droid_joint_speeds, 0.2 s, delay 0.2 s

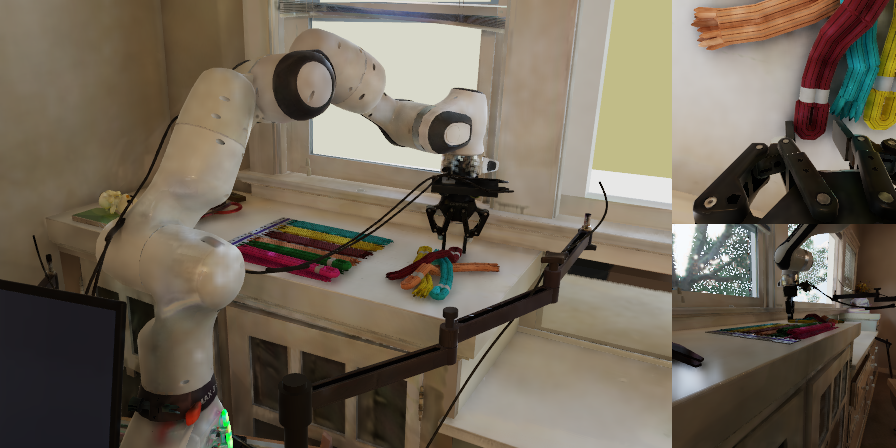R joints -19 31 -18 -88 11 116 -44, 577 -378 15, -2 2 -100, -9 100 2, 41. Camera -790 -459 513, 92 24 -32, 25 -97 1

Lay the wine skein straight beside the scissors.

[-0.02, -0.07, 0.00, -0.12, 0.00, 0.04, -0.06, 0.53]
